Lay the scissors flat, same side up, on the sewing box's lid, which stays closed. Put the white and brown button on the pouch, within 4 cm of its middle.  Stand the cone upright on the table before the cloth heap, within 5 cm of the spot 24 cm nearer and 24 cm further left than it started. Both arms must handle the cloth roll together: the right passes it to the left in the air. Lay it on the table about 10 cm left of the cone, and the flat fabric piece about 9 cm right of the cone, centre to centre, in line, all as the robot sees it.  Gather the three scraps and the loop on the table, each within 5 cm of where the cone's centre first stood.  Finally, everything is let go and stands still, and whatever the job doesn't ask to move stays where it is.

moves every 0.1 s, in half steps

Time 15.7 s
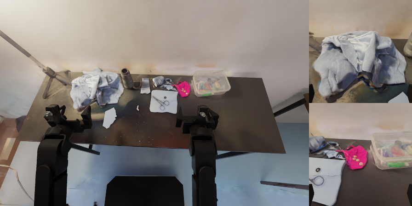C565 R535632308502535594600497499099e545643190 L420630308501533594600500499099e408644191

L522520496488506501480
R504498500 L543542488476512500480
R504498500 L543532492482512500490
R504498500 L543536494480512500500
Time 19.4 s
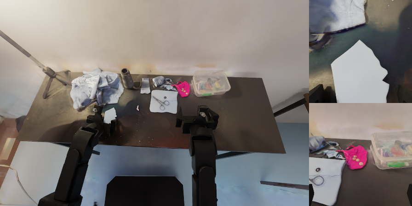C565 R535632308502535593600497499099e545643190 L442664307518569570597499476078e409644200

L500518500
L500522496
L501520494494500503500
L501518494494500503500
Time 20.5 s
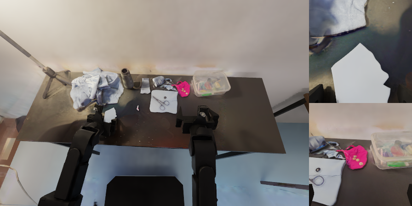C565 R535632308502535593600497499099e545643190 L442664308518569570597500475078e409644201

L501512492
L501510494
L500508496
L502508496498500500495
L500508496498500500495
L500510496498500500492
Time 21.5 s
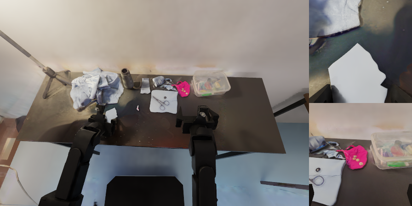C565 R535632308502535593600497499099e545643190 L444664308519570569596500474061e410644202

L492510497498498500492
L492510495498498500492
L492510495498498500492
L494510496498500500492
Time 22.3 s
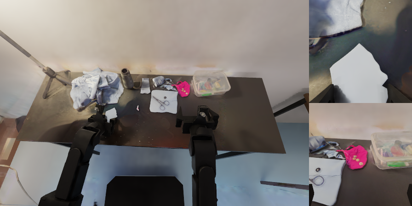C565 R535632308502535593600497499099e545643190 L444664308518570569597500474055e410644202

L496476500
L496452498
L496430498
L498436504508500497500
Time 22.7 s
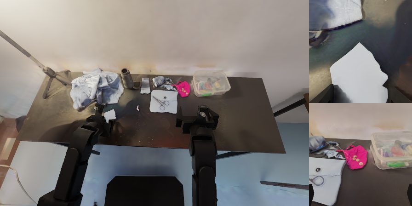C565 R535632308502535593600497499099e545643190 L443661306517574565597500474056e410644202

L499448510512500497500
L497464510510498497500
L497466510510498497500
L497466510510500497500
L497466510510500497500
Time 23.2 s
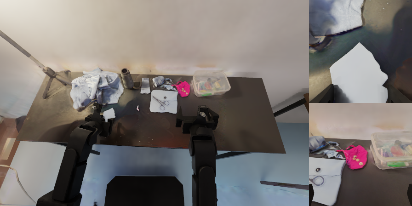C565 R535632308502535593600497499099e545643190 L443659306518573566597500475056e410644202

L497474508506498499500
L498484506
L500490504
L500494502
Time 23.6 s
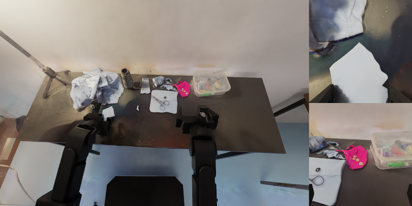C565 R535632308502535593600497499099e545643190 L443656307518571568597500475056e409644202

hold
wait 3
L477496482
L455494464502502500500
L445500459
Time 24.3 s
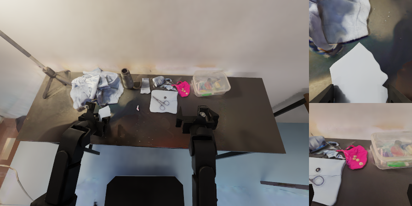C565 R535632308502535593600497499099e545643190 L438653305518569570597500475056e406643200

L440518449
L454514452
L452510456
L467512467498500502500
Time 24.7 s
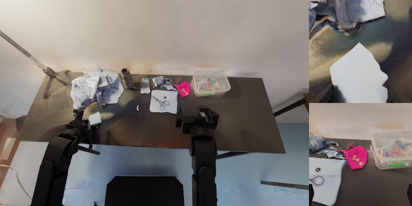C565 R535632308502535593600497499099e545643190 L429653298518569570597500475056e399642192

L480522476
L488532479
L486540477
L488536479494502501500
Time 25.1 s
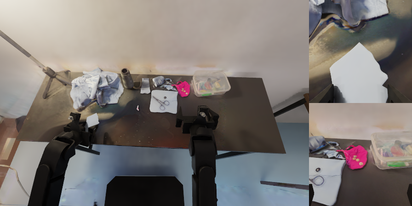C565 R535632308502535593600497499099e545643190 L427654297519567572597501474056e397641189

L491540483494500501500
L493542485492500501500
L495546484490500501500
L495546484492500501500
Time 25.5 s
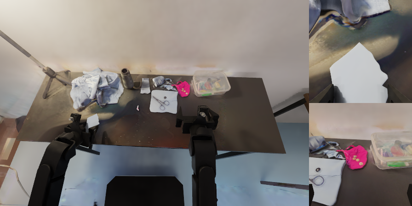C565 R535632308502535593600497499099e545643190 L427656297519567572597501474056e397641188

L496546482492500501500
L496542482492500501500
L497534484492500501500
L497530484492500501500
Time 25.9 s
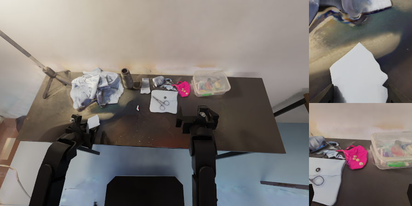C565 R535632308502535593600497499099e545643190 L426658297519567572597500474056e397641188

L497528484492500501500
L497528484492500501500
L497528484494500501500
L499522488
L499514494
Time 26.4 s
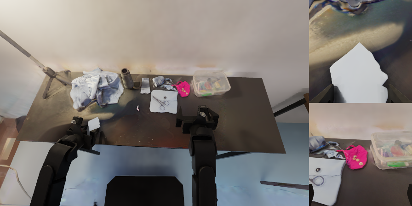C565 R535632308502535593600497499099e545643190 L426662295519569570597500474056e397641186

L498504498
hold
hold
hold
L500500500500500500520
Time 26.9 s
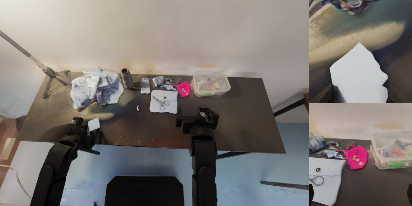C565 R535632308502535593600497499099e545643190 L426662295518569570597500474059e397641186

L500500500500500500520
L500500500500500500513
hold
hold
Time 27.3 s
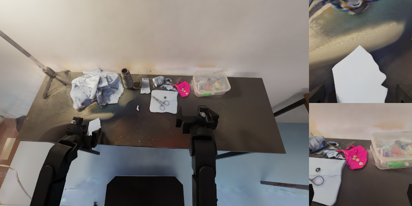C565 R535632308502535593600497499099e545643190 L426662295518569570597500474074e397641186

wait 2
L500470502
L502442502
L524422528510496499500
L544422552516492497500
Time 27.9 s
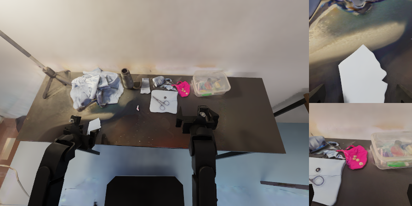C565 R535632308502535593600497499099e545643190 L425657295514572568597502478074e398641188

L561434559515492493500
L574444554515492491506
L566450556513490493506
L569454558511492491500
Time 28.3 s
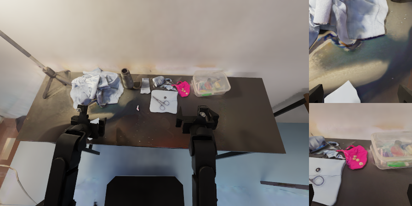C565 R535632308502535593600497499099e545643190 L435649305509566575599502486079e410644198

L569458560511492493500
L568464556510490495500
L572464556510490495500
L574462556509492493500e542490570
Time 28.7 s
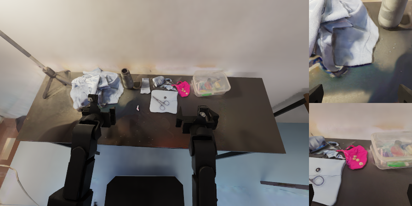C565 R535632308502535593600497499099e545643190 L445643314502561579600502496079e421644207

L571460558509492493500e532486575
L565460558510494499500
L566464556508492499500
L574466552508492497500e542478570
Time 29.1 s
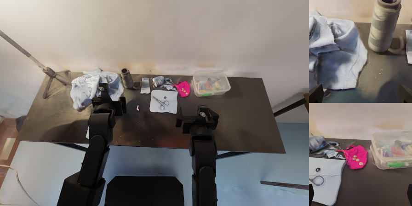C565 R535632308502535593600497499099e545643190 L454638324495557582600501505079e428642219

L566466550508494495500e524474572
L549474540506498501500
L529488535
L527496534e496480546
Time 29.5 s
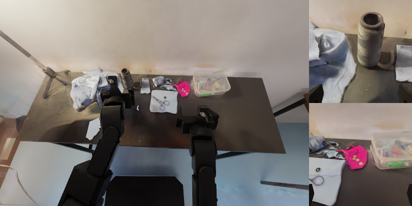C565 R535632308502535593600497499099e545643190 L461637330493555583600501508079e430639227

L523492534502500496500e486478549
L513488533506502502500
L506496525
L506498521
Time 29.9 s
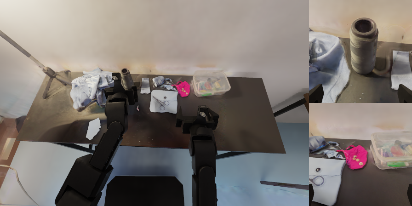C565 R535632308502535593600497499099e545643190 L463637334493554584600501508079e429636233

L508492523e483480539
L510486525502498498500e480478544
L506484527505500506500
L509488517
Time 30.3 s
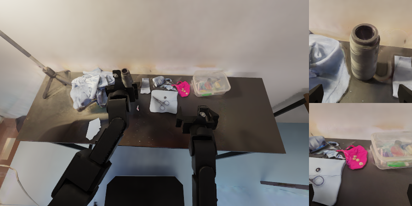C565 R535632308502535593600497499099e545643190 L462638337491553584600501510079e426634237

L511492509
L511486507
L511484507
L511484507
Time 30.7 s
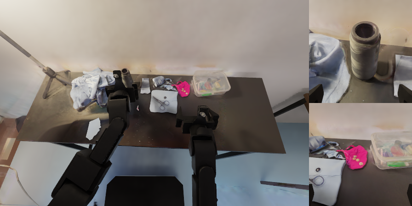C565 R535632308502535593600497499099e545643190 L462638338491554584599502510079e426634237

L511484509
L509486507
L508492503
L508498501
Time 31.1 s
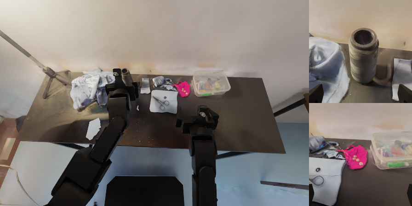C565 R535632308502535593600497499099e545643190 L463637338491553584600501510079e426633238

L506498501
L504498500
hold
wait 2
L500514522
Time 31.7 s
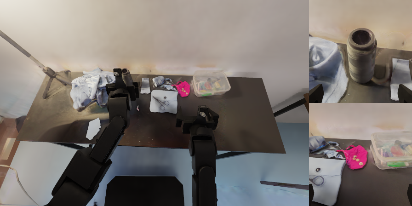C565 R535632308502535593600497499099e545643190 L464637339492552585600500509079e427633239

L498528544
L491540553
L484542553e491474539
L484544547e489472541
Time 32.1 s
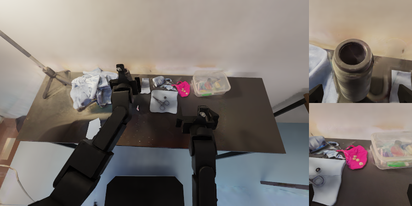C565 R535632308502535593600497499099e545643190 L465642349494552585600498509079e428629245

L480536546499500508500
L474530526498498506500
L475526512494496503500
L481518512
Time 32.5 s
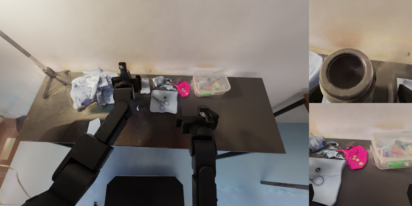C565 R535632308502535593600497499099e545643190 L464646354493553585600500508079e428626249

L483510513e487490513
L486506505e485494509
L486502503502500504495
L478504502502498504495
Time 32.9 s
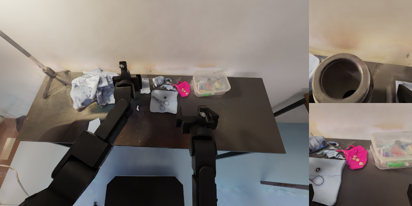C565 R535632308502535593600497499099e545643190 L465646355494553585600499508076e428625251

L476506502500498504490
L478506502500498504490
L484504501502498502490
L494502499500500500490
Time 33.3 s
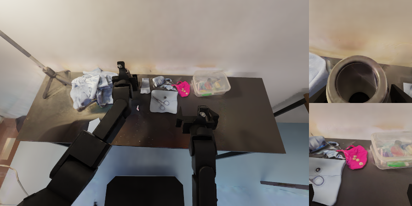C565 R535632308502535593600497499099e545643190 L463647355492553585600500509061e427625251

L498504498498500500490
L496502498500500500490
L498502500500500500490
L498500500500500500490
